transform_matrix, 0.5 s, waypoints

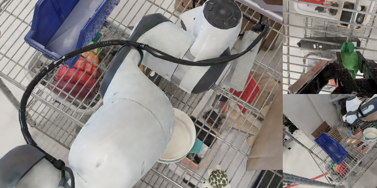R 785 -6 14, 6 5 -100, -97 -23 -7, 31. Camera 347 -145 1075, 27 20 -94, 58 -81 0
matrix: 0.233 -0.971 0.059 0.785 -0.972 -0.230 0.050 -0.006 -0.035 -0.069 -0.997 0.014; gripper: 0.031

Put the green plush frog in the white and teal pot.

matrix: 0.231 -0.972 0.050 0.770 -0.972 -0.229 0.045 -0.008 -0.032 -0.059 -0.998 0.105; gripper: 0.000
